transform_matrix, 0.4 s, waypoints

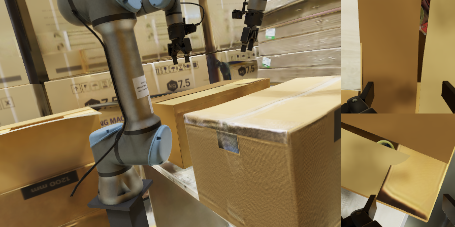R 570 65 391, 10 33 -94, 97 -26 1, 87. L 454 346 389, 0 0 -100, -57 -82 0, 88. Camera -561 2 389, 90 39 -20, 36 -92 -18
right matrix: 0.241 0.965 0.100 0.570 0.908 -0.260 0.329 0.065 0.344 0.012 -0.939 0.391; gripper: 0.087
left matrix: 0.820 -0.572 0.002 0.454 -0.572 -0.820 0.001 0.346 0.002 -0.002 -1.000 0.389; gripper: 0.088

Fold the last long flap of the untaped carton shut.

done
